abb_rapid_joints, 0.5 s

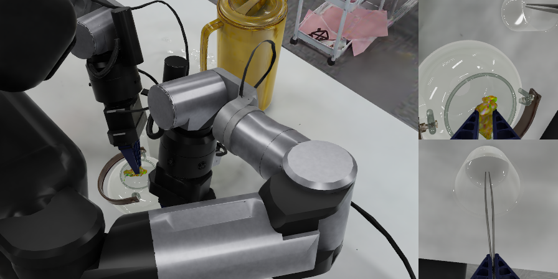R joints -88 -52 78 -118 -98 85 -20, 219 -113 125, -20 -6 -98, 26 -97 0, 5. L joints -77 65 -77 -120 97 55 68, 261 50 115, -12 -45 -88, -68 -61 41, 14. Camera -49 -486 946, 43 46 -78, 73 -68 0
T_ROB_R: MoveAbsJ [-87.6,-51.8,78.4,-117.8,-98.5,84.9,-19.6], vmax, fine, tool0;
T_ROB_R: g_MoveTo 5.2;
T_ROB_L: MoveAbsJ [-76.5,65.0,-77.1,-119.7,96.9,54.6,67.7], vmax, fine, tool0;
T_ROB_L: g_MoveTo 14.5;

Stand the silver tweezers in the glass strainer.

T_ROB_R: MoveAbsJ [-85.9,-50.0,80.1,-114.7,-95.9,83.5,-21.2], vmax, fine, tool0;
T_ROB_R: g_MoveTo 0.0;
T_ROB_L: MoveAbsJ [-76.1,64.7,-77.5,-119.4,96.3,54.2,67.7], vmax, fine, tool0;
T_ROB_L: g_MoveTo 13.2;
